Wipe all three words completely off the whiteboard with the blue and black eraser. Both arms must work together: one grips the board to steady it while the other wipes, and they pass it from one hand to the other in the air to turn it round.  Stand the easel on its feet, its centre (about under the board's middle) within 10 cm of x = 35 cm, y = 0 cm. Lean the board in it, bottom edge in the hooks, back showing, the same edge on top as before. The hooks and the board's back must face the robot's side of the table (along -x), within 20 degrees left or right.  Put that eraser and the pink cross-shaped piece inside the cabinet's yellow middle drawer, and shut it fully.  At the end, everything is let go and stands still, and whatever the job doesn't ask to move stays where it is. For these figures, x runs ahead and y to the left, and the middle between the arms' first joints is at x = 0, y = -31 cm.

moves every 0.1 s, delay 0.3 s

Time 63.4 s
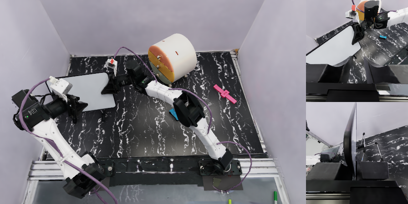C559 R429692383402510486492543590002 L425662351553536577582501443043

hold
R500496500
R500496499
R500497499
R500497499
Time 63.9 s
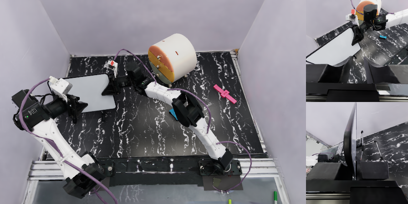C559 R429695383402511487493544589002 L425662351553536577582501443043

R500497499
R500497499
R500497499
R500497500
R500497500
R495498499498501502499
R490499499497502504499
R490506500496502504499
R492515502496501503499
R496523505496501501499
R498526507495501500499
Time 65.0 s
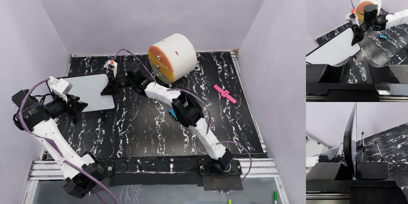C559 R428693382401509487493545589002 L425662351553536577582501443043

R499524506496501499499
R500521506497501500499
R501516506
R502514506498501500499
R502514506
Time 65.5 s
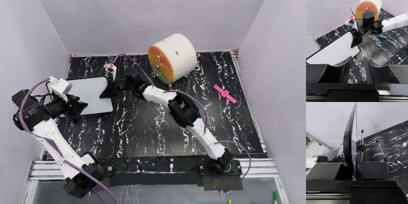C559 R426700382401508487492550586002 L425662351553536577582501443043

R502515506
R503518506497501499499
R503520506497501499499
R503519506497501499499
R503516506
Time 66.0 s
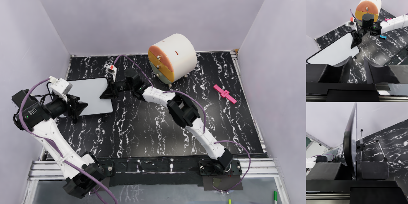C559 R425702382401507487492550586002 L425662351553536577582501443043

R504513506
R504510506
R504509506
R504509506
R504509506
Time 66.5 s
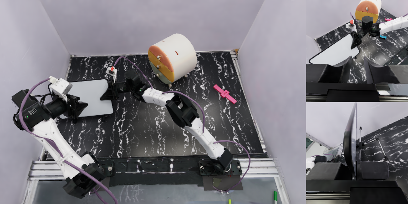C559 R425704382401507487492552585002 L425662351553536577582501443043

R504509505
R503508505
R502505502
R500503500
R499500498
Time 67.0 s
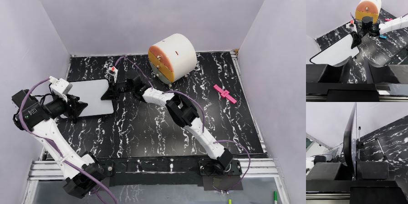C559 R426706384401507488493552585002 L425662351553536577582501443043

R499500497
R499499497
R499499498
R499499498
R499499498
R499499498
R499500498
hold
R500499499500500500538
R500499499500500500538
R500500500500500499531
R500502500
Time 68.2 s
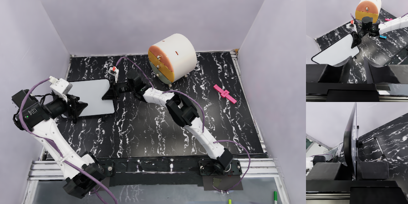C559 R426707384401507488493553585008 L425662351553536577582501443043

R501502501
R500502500
R500502500
R513500502 L506506512501504503500
R527499504 L512511525501508506500
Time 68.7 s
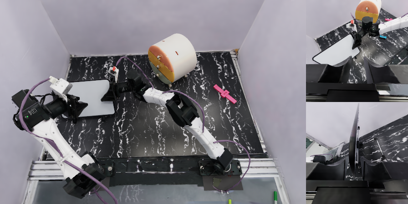C559 R426706384401506487493552585039 L425662351553536577582501443043

R527497503 L512512526502508506500
R531485507503500503500 L511515532502506506500
R531473511506501506500 L509515537504504507500
R534472508506500506500 L514517543505506509500
R526474505506499506500 L510513535504504507500
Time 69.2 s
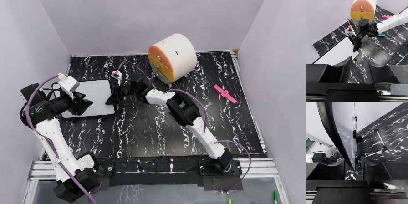C559 R434713384402512487496558581039 L430665358559538572575506435043

R527478503506500505500 L509513537505502507500
R530483500506500503500 L512514538506501507500
R537487497505501501500 L520516540507503508500
R530483500506501502500 L517511533507502506500
R533483498507503501500 L515511535507500506500
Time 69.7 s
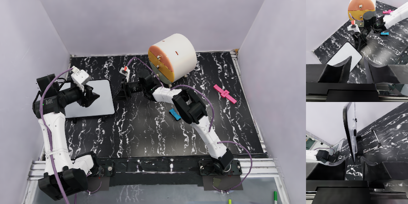C559 R445711385401511488497558582039 L437671370563541566568514428043

R535487494508504499500 L517512536508499506500
R542493488507505495500 L524515539508501506500
R533492494507505497500 L520514531507500505500
R534494497506506496500 L518513532508499505500
R537501498505507494500 L521511532510499505500
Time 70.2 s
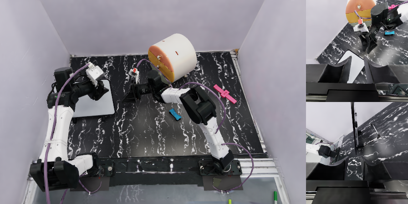C559 R456710381402515491501556583039 L445675380564541564562522424043

R545509494503509491500 L529513535510501506500
R537506497503507493500 L522513529508500504500
R537504499504507494505 L521513529509499504500
R538507500505507493505 L522511530511499504500
R546513498503509491500 L530512533512500505500
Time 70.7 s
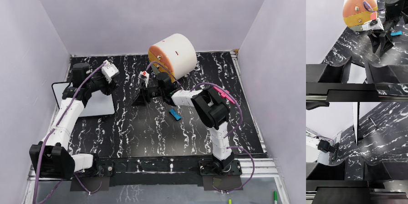C559 R470710378403522498510552585039 L455681390565542564557529423043

R537510500503507493500 L526511526510500504500
R537508502503507493500 L524510527511499504500
R539510503503507493500 L523506530513499503500
R547515501502508491500 L530509533514500504500
R539512501502507493500 L525508527512501503500
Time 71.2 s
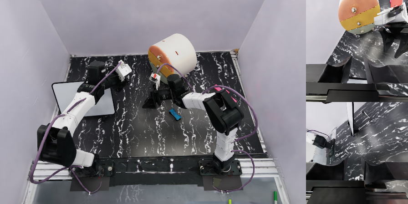C559 R484711377405530507521548585044 L464688399563541565554537424043

R538510504503507493500 L525504528514500503500
R539510506503507493500 L525497531517500503500
R546512508502508491500 L532497536518501503500
R538510507501507493500 L528495530516501502500
R538510506501507493505 L527494531516500501500
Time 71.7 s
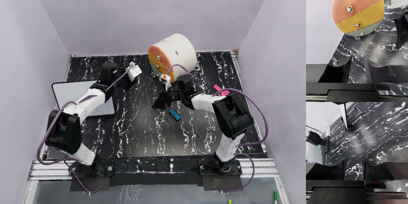C559 R499714379408537516532543584044 L474697408563541566550544425043

R539512505500507492505 L527492531518500501500
R547514508500508491500 L533494535519500501500
R537511507500507493500 L527493527516500501500
R537510506500507493500 L524491525514500500500
R538511504500507493500 L523485525514499500500
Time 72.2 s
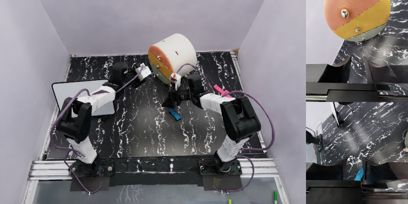C559 R513716384413543526543539581048 L484704417564537568546552428043

R546510507500508492500 L528482529515499499500
R538509505499507493500 L524485522512499499500
R537510504499507493500 L521488517510499500500
R537509504499506492500 L518486516509499499500
R545507507500508492500 L521483519509499499500
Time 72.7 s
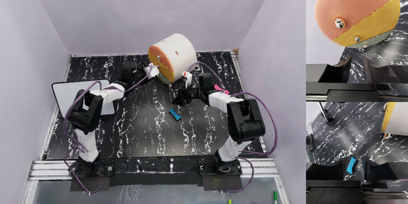C559 R528718388420549534554535577048 L492706424564534569545557431043

R538504507500507493500 L518485515508499499500
R537502507501507492506 L513488509507499499500
R537501506501506492506 L507490504505499500500
R545500509501508491500 L504489504505499500500
R537498509502507492500 L504489504505499500500
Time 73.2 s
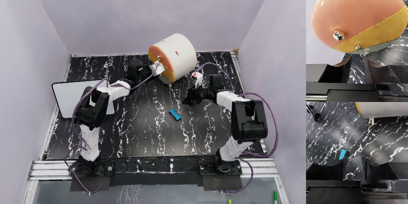C559 R541722389427556539563532571052 L497705429564531570545559433043

R537499507501506492500 L504490503505500500500
R538500505501506491500 L504491503505500500500
R547500506501508490500 L504493502504500499500
R539499506501507492500 L503494502503500499500
R538499505500506491500 L501496502
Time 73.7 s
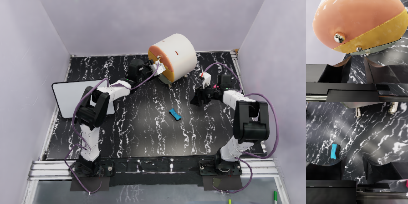C559 R553723391435562544571527565054 L497704429563531571545560434043

R538499504500505491500 L500498502
R547499504500507490500
R539500503500506492500
R539502501498506492505
R539502501498505491505
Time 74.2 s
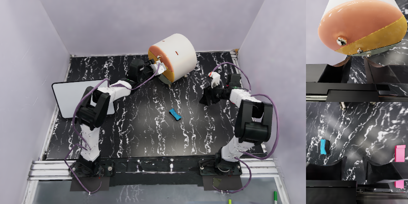C559 R569724393446567551579519558054 L498703430564528572545562436043

R548502502498507490500
R538504501498506493500
R538506499497505493500
R537506498496505494500
R541504500497505493500
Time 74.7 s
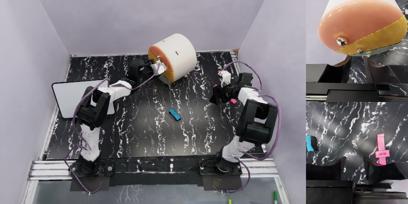C559 R584723394458572556586510551058 L498703430564528572545562436043

R539503500497505493500
R532504499497504494500
R525504499497503496500
R522504499497503497500
R519504499497503498500
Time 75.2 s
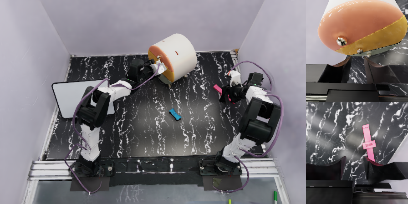C559 R597723393467575557589504545058 L498703430564528572545562436043

R517504499498502498500
R515504500498502498500
R515504500498502498500
R515503500498502498500
R514503500498502499500
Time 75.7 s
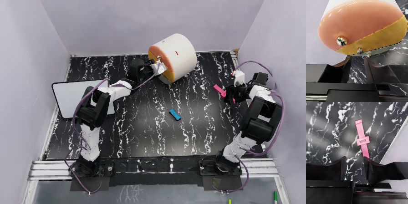C559 R602723393471577557590502543058 L498703430564528572545562436043

R511503500
R508504500
R506504500
R505504500
R505503500
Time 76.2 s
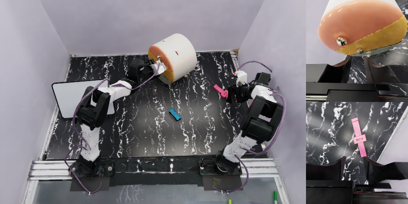C559 R605723393473577558591500542058 L498703430564528572545562436043

R503502500
hold
hold
hold
hold
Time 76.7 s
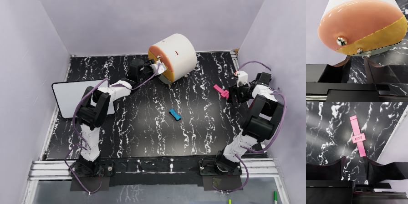C559 R606724393473578556591501541058 L498703430564528572545562436043

R503509509500500500495 L504501502
R506517515500499500495 L508502504
R507519517 L508502505
R504518517 L509504504
R503512518503499498500 L509505502
R503509519504500498500 L510504502
R503509518504500498500 L509503502
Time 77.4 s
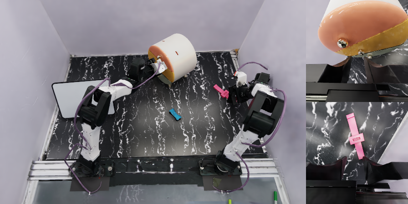C559 R607731396472580554591504542054 L500703432564528572545562436043

R502506513503500499500 L507502501
R502504512503501499500 L505502501
R501503512503501499500 L505501500
R501505512 L506501500
R500505512 L506501500
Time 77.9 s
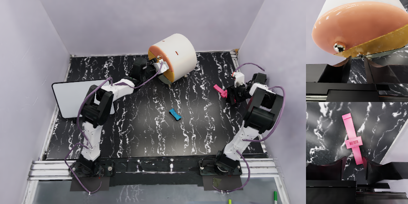C559 R608734399472579554590502543054 L502704433564528572545562436043

R500503510 L507502501
R499501508 L508502501
R499501506 L507502501
R498501506 L505502499
R498501505 L504502498
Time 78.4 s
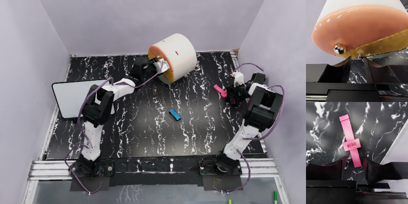C559 R609736401473579555590501543054 L503704434564528572545562436043

R498501505 L503501498
R498501504 L503501498
R499501502 L503501498
R499501501 L503501498
L502501499
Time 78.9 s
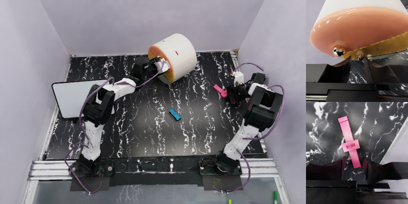C559 R609736402474578556591500542054 L503704434563528572545562436043

hold
R498501499
R499501499
R499501499
R499501498
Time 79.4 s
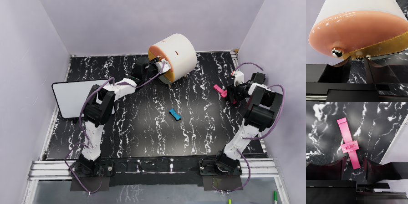C559 R609736403474578557591500541054 L504704434564528572545562436043

R499501499
R499501499
R499501498499499500460 L500499500500499500460
R499501499499499500460 L500499500500499500460
R499501498499499500460 L500499500501499500470
R499501497499500501477 L499497502502499500478
R498501497499500501477 L499497501502499500478
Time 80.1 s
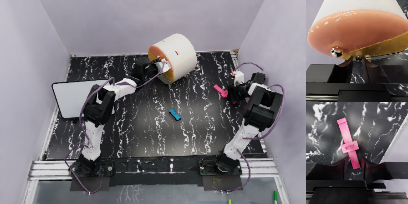C559 R609736403474578557591500541025 L504705433564529571545561435023

R498501497499500501477 L499497502502499500478
R485494497 L494497497
R473487497 L488498493
R463477497 L480498487
R459467497500502500490 L473498482
R469463498502504499490 L474499479
R480455501505507498490 L474499479
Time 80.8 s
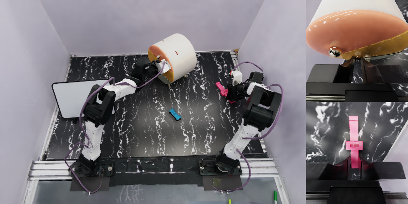C559 R603735403472579555590502543024 L504705433564527572546562436023

R486454502505508498490 L474499480
R489451504505510498490 L472499479
R494459505505508498490 L478499484
R494451507507508498490 L478499484
R495445507508508498490 L477498483
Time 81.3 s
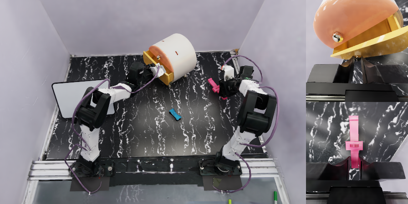C559 R592724403475580555591501541024 L496705427562527573547562437023

R493437507509509498490 L472499479
R496444507509508498490 L477499483
R492444505510507499490 L479499484
R491446500509508500490 L479498485
R488442498509508500490 L476499482
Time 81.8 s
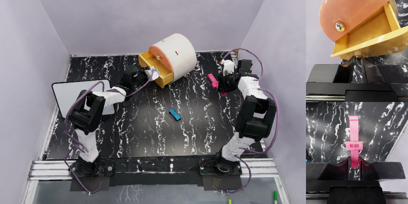C559 R588711404479579558593499536024 L489705422562527573547562437023

R492447501509507500490 L480499485
R489445501510505500490 L483498487
R487447499510505500490 L485498489
R482445497510505501490 L483499487
R475441497511503501490 L485498489
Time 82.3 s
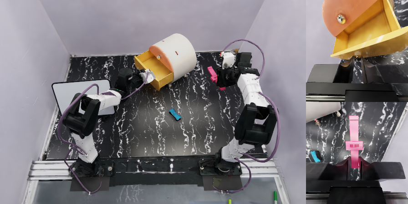C559 R582698403482577561595498531024 L484705418562527573547562437023

R472440499512501501490 L488498491
R475446500511501501490 L491498493
R473452500510500501490 L492498493
R471455500510500502490 L492498493
R474458500510500502490 L494498494
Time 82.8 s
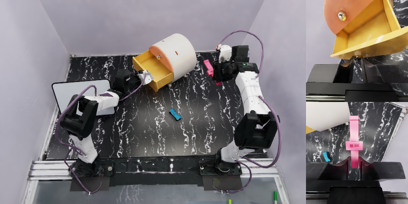C559 R572685402480574565595498533024 L482705417562527573547562437023

R471457501511499502490 L497498496
R469456502512498502490 L500498498
R472458503512499502490 L501498499
R468460503512498502490 L502499499
R467463504511498503490 L502498499
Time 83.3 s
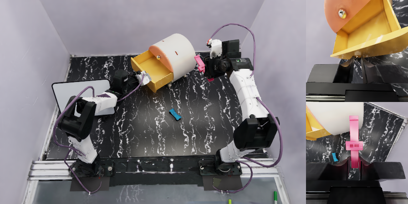C559 R560677402475572565593498538024 L480705415562528573546562437023

R471466505510498503490 L502498499
R468468507510497503490 L502498499
R466471508509497503490 L502498499
R469475508508498503490 L502498500
R465476509508498503490 L502498500
